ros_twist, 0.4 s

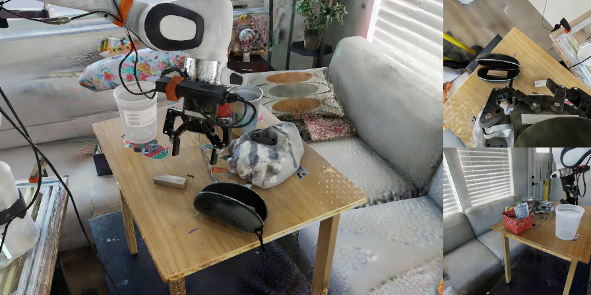R 476 -103 99, -19 -34 -92, -86 52 -2, 88. Camera 417 -823 647, 13 80 -58, 99 -16 0

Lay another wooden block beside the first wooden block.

twist: {linear: {x: 0.080, y: -0.090, z: 0.012}, angular: {x: 0.33, y: -0.20, z: -0.10}}
gripper: {position: 0.088}
